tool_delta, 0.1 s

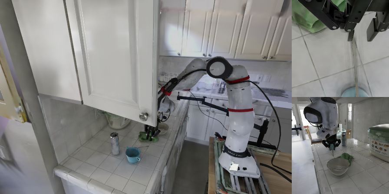R 24 688 895, -29 89 -35, 75 -2 -66, 30. Camera 956, 0 37 93, 100 0 0

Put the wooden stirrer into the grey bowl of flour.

R494497500500497499499
